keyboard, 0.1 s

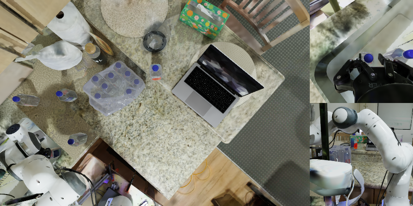R -690 1310 -273, 3 82 -57, -100 0 -5, 60. Camera 1481, 0 100 5, 100 0 0

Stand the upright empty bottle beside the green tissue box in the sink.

> x1
